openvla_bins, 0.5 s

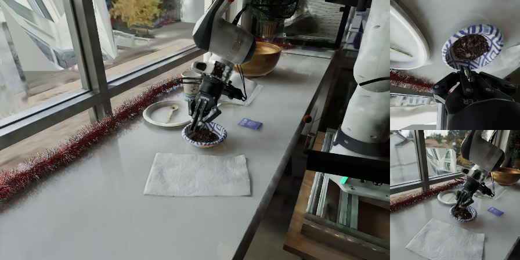R 0 -7 849, -39 92 5, 71 33 -62, 12. Camera 489, 0 -86 -51

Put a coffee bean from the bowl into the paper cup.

128 129 128 127 129 128 39
